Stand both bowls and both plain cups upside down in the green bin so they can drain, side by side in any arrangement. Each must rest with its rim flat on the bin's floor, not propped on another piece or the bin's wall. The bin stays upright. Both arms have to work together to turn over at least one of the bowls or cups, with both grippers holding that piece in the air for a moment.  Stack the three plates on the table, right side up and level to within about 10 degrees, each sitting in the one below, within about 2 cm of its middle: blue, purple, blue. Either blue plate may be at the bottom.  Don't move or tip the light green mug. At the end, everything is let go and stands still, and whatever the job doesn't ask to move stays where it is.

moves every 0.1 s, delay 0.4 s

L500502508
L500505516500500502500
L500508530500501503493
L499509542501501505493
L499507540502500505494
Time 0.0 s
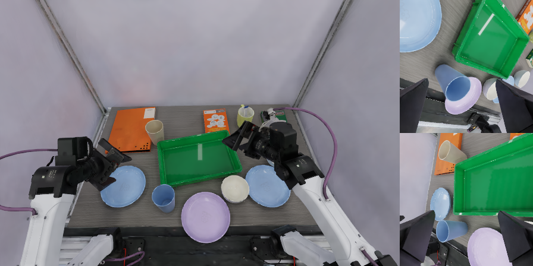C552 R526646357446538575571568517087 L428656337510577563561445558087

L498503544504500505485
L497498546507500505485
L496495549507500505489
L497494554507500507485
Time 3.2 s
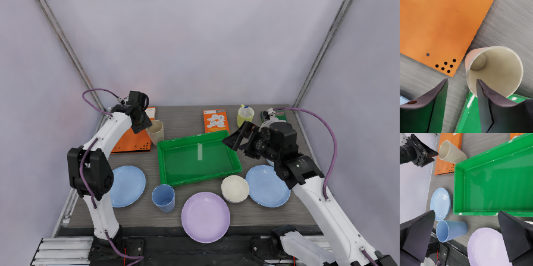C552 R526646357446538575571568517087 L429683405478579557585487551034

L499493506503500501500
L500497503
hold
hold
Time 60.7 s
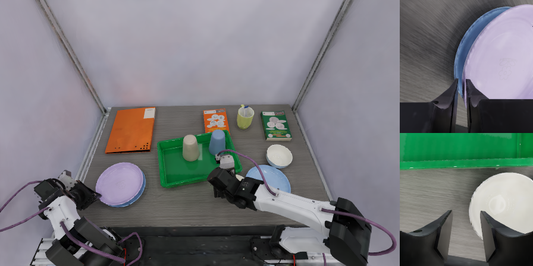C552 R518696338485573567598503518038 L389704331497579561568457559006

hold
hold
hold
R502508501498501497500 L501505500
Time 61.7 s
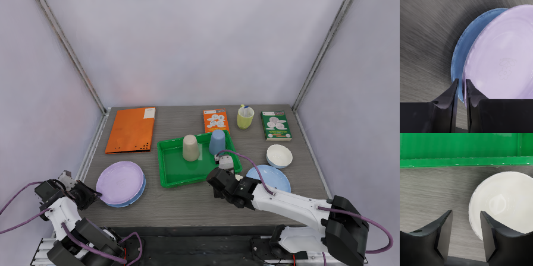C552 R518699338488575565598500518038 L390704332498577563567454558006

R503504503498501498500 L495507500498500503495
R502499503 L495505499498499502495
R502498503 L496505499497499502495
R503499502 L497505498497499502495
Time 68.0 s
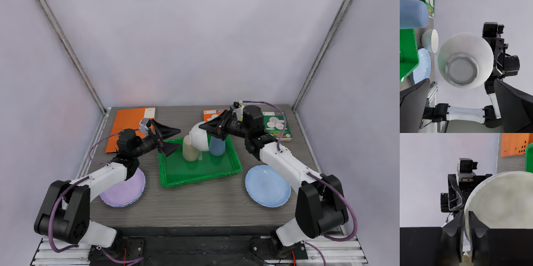C552 R498644376414515549516599498006 L478657373582506557504400505083

R499485499504497504495 L502490503504501499500
R499485499504497504495 L502491503504501499500
R500487499504498504495 L502492503503501499500
R500491500503499503495 L501495501
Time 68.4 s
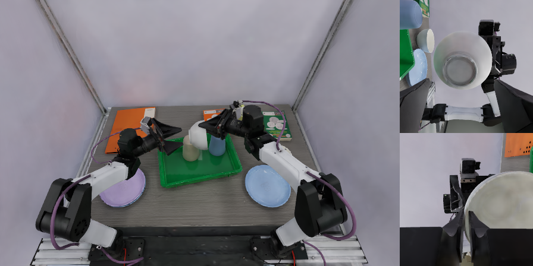C552 R497643377414513549514599498006 L479656373582504557502400503083

R500496500
hold
hold
R500503500
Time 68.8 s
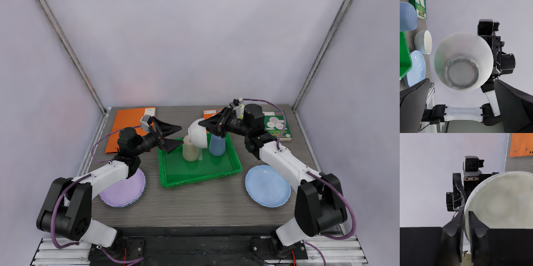C552 R497640376413509548511599501006 L479654374583501556501400500083

R500503500
R500503500
R500503500
R500503500
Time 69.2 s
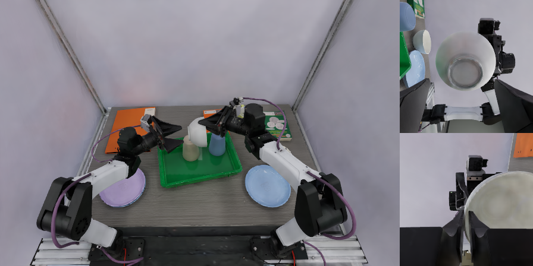C552 R497638376412507548509600503006 L479653374583500556501400500083

R500503500
R500503500
R500503500 L505499500500501500500
R500503500 L510497500500502500500
R500503500 L514496500500503500500
R500503500 L514496501500503500500
R500503500 L511498502
R500503500 L508501503499501501500
R500503500 L508502503498501501500
R500502500 L508502503498501501500
R500502500 L507503503
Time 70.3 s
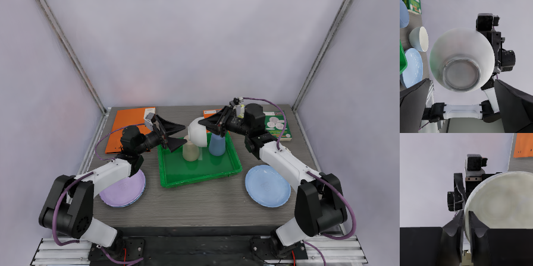C552 R497638376412507548509600503006 L483652373585499553500400498083

R500502500 L506504502
L504504503498500501500
L502503503498500501487
L501502503498500500487
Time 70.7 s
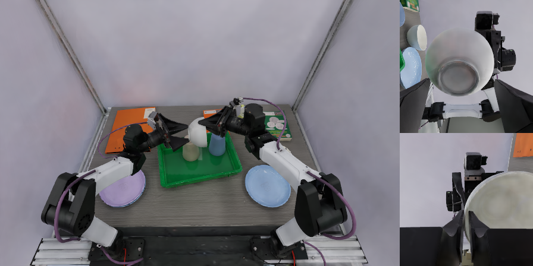C552 R497639376412507548510600502006 L486651373586499551500400498083

L501502502499499500490
L500497502
L500497502
L500497501
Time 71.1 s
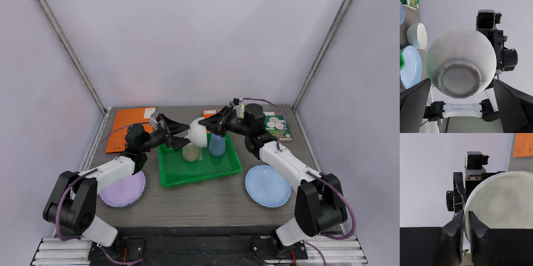C552 R497639376413507548510600502006 L487652374587500550501400500076

L500497501
L500497501501500500492
L500497501501500500492
L500497501501500500493
L500497500
R500502499 L500498500
R500502499 L500498500
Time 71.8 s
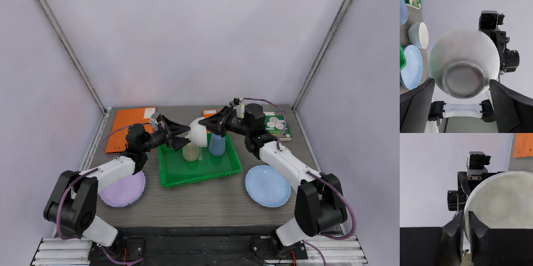C552 R497639377413507548509600502006 L487653374587501550501400501068

R500502499 L500498500
R500502499 L500498500501500500460
L500498500501500500460
R498502498 L501498499501500500460
R497502497 L501498499501500500460
R497502497 L501498499501500500460
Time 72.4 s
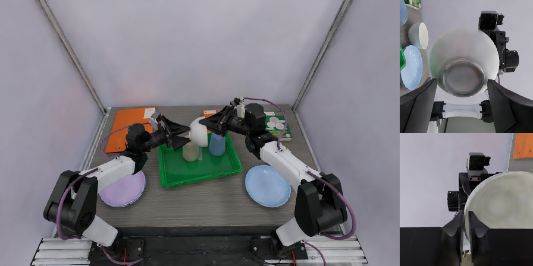C552 R498639377413507549509600502006 L487653374586501550501400501060

R497502497 L501498499501500500460
R497502497 L501498499
R497502497 L501498499
R498502497 L501498499
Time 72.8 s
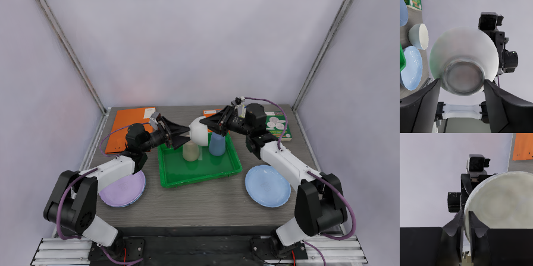C552 R498639378413507550509600502006 L487653374586501551501400501054

R498502497 L501498499
R498502498 L501498498
R498502498 L501498498
R498502498 L501498499
R498502498 L501498499
R498501498 L501498499
R498501498 L501498499
R498501498 L501498499
R498501498 L501498499
R498501498 L501498499
R498501498499499499529 L501498499
R498501498499499499529 L501498499
R504500499499499500525 L499498499
R520494510502503501500 L490504503
R534492516503505502500 L484506504497498500490
R542492517503506501500 L481506504497498500490
R541493516503506500500 L480506504497498502490
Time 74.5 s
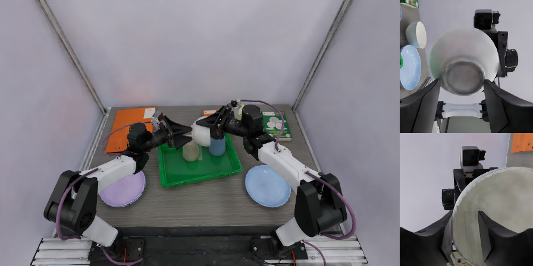C552 R495641374411510545511599500033 L490651373587500548501400498054

R538493514504507498500 L481504504498498504490
R539495512504507494500 L485502503498500509490
R542496511504507491500 L490501503499501513490
R549498512505507488500 L496498504500502518490
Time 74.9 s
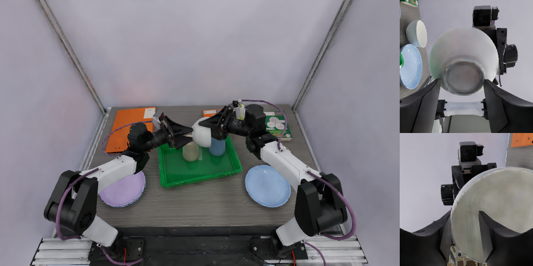C552 R499641374410510543511599500034 L489651373588500548502400497054

R553499514506508486500 L501496503500502521490
R554503514506507485500 L507496498500503523490
R553507512506507484500 L512499494499503525490
R550502509508505484500 L513514488495502528490
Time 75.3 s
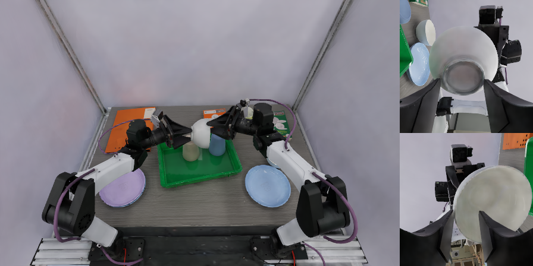C552 R507643375411515544516599499034 L489652373588508547511401496054

R549501509510504484500 L511526488491501531490
R550502509509504484500 L509533488489500533490
R551505510509504484500 L508537489489499534490
R551507510508504484500 L505543488488499535490
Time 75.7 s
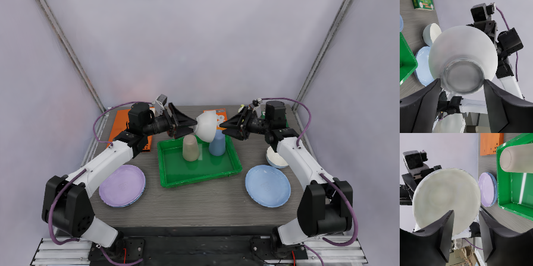C552 R520649377416528547530595498034 L494640374588517544527405483054

R552510511508504483500 L502546487488499536490
R553510511508504483500 L499546488489499537490
R554510512509505482500 L497546489490499537490
R555510512509506481500 L494551492490499538490
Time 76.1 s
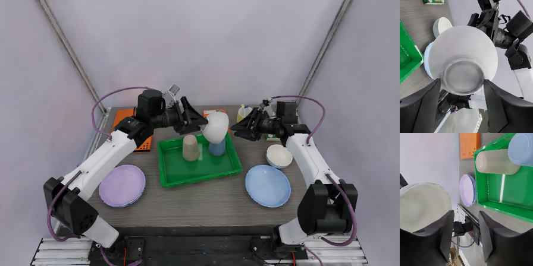C552 R531653378422538549544590501034 L502634369584534543546414477054

R556511512509506481500 L490556494490498538490
R557510513509506481500 L487566501491498539490
R559510514508506480500 L484573505491498539490
R557510514508506481500 L483579510492499538490
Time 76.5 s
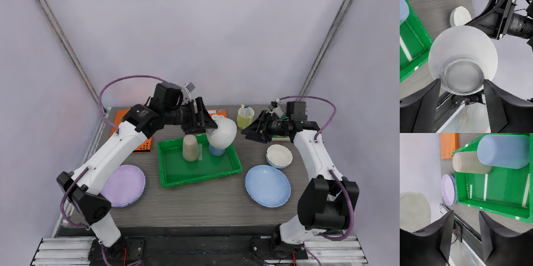C552 R543659377428547550556583502034 L508634364574553542565429473054

R555508513508506481500 L481581514492499536490
R547504512508506484500 L479573513493499531490
R547503512508506484500 L479569514494499528490
R548504512508506484500 L480566514495499526490
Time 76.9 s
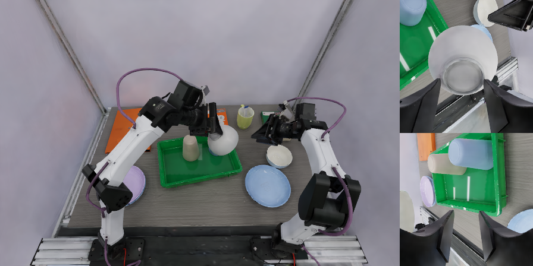C552 R555666378436556552567574504034 L511642364559570541581449470054

R546504512507506485500 L483559513495499523490
R550507512506507484500 L484563513495499523490
R553510512506507483500 L484567512495499524490
R546506511506507486500 L482556507495498520490
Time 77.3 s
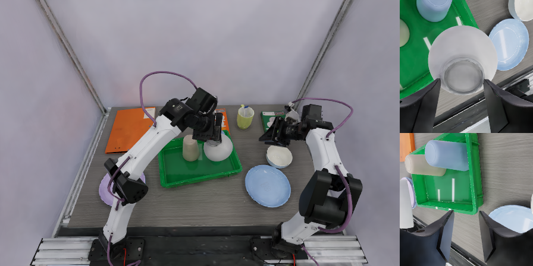C552 R563671378443562554576565505034 L510657368542581540590469469054

R549508510506507484500 L482556506495498520490
R550510510506507483500 L481558505495498521490
R555516510507507481500 L482561505495498519490
R558520510507508479500 L483567504494498518490
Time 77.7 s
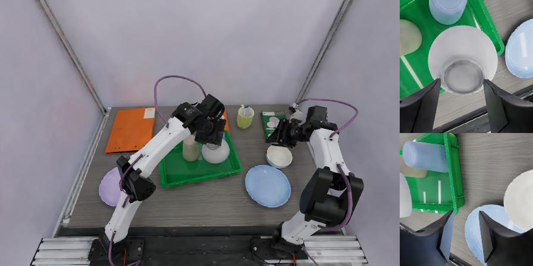C552 R572675379451567557583555506034 L511668371531586541592483466054

R559522510507508479500 L482565502493497515490
R558521511507508478500 L483555503495496511490
R556518512508508478500 L484546504496496508490
R553516512508508479500 L484539503496496507490
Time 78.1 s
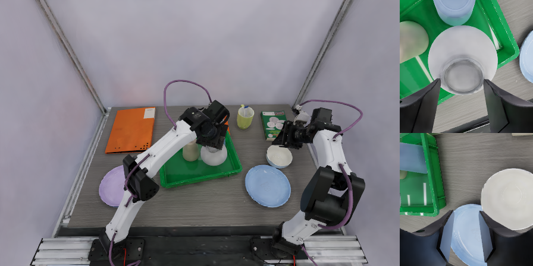C552 R580679379460571558589545506034 L511676372523588542593493464054

R548511512508508481500 L484528502497496506490
R544507512508508483500 L483522502497496505490
R541504512508508485500 L481522500497496506490
R538502511507508487500 L480521498496496507490
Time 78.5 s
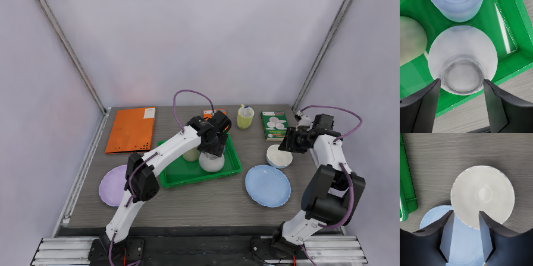C552 R590689378474576560596528506034 L510690373517590539593498464054

R536499511507508488500 L479518498496496506490
R534497510507508490500 L479515498496496506490
R533498509506508491500 L479516497496496506490
R532499508506508491500 L478515497496496506490
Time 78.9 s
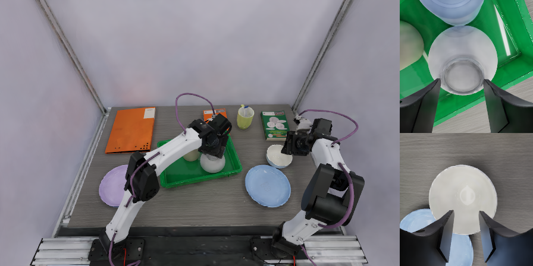C552 R594694379481577561598519506034 L511693374518590540593497464054

R531500508506508491500 L478515497496496506490
R530499508506508492500 L478513496496496506490
R528496508506507493500 L478511497496496506490
R527492509506507494500 L478509497496496506490
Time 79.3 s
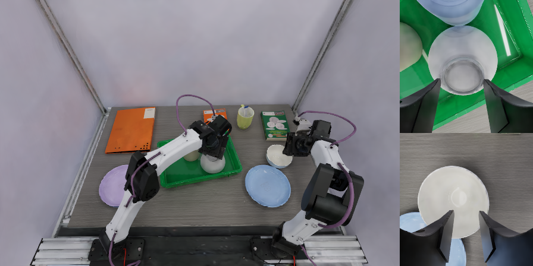C552 R597695379486577563599513506034 L511695374518590540593497464054

R526491508506507495500 L478509496496496506490
R525492507505507495500 L478509496496496506490
R524492507505507496500 L478509496496496506490
R521493506504507496500 L481508496496497506490
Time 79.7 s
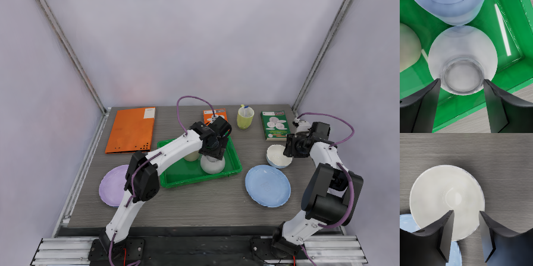C552 R598697379489577563599510506034 L511696374518590540593498464054

R514494505503505497500 L484505497497497505490
R507496505502503499500 L487503499498497504490
R503497503 L490502500498498502490
R501497502 L495501500
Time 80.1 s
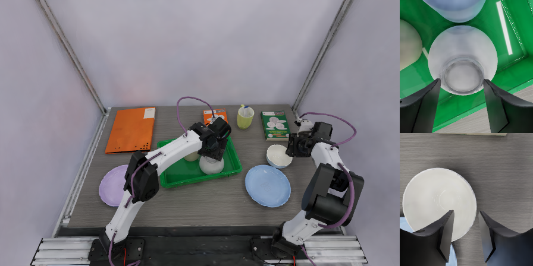C552 R602697380493575565600507503034 L510697373516590539593499464054

R500497501
R499497501
R499497502 L503500499
R499497502 L503500499
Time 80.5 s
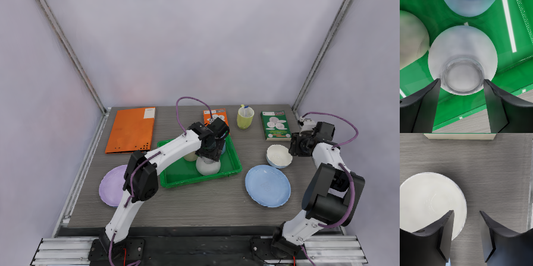C552 R604696381496574567600504501034 L506698373512592538594502466054

R499497502 L503500499
R499497501 L503500499
R499498501 L503500499
L503500499
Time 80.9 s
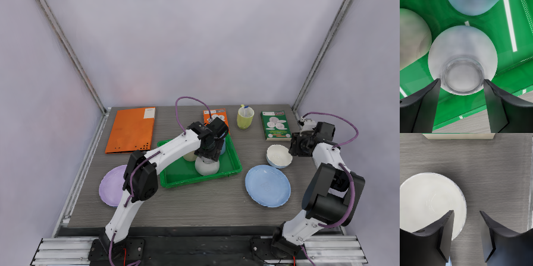C552 R604696381497574567600505500034 L506698373511592538594502466054

L503500499
L502500499
R498501499 L502500499
R498501499
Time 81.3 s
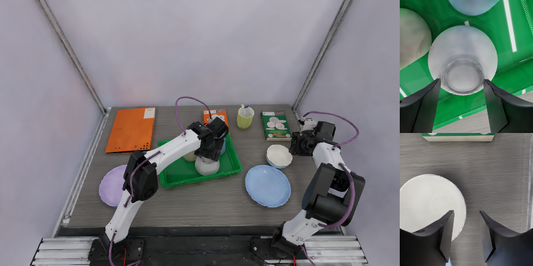C552 R605696381497574567600505499034 L506698373511592538594502466054

L502499500
L502499501
hold
hold
